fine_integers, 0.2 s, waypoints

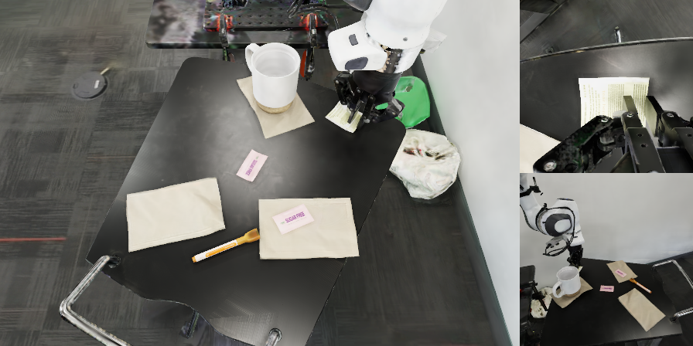R 435 165 14, 0 0 -100, 63 78 0, 17. Camera 831 -27 557, -46 0 -89, 1 100 -1
43482,16541,1442,-10450,-29611,67,1672

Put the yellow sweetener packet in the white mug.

43646,16911,1260,-10429,-29614,49,0
